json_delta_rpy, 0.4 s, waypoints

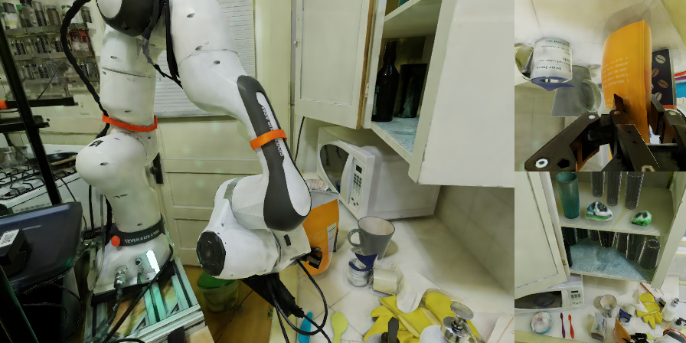R 373 -278 97, 84 24 -49, -27 96 2, 27. Camera 6 -685 529, 44 82 -37, 88 -48 -4

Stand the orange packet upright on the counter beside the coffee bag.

{"arm": {"position": {"x": 7.1, "y": -8.6, "z": -16.8}, "rotation": {"roll": -1.1, "pitch": -0.6, "yaw": 0.2}, "grip": 0.00}}
